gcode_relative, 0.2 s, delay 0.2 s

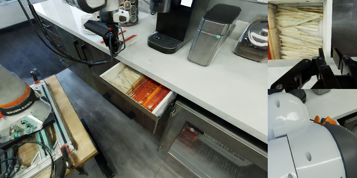R 460 23 39, -4 -2 -100, -17 98 -2, 23. Camera 190 -531 451, 38 53 -76, 80 -60 -2

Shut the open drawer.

G91 G1 X-17.2 Y-23.1 Z-2.2 A0.1 B0.1 C0.1 S0.3
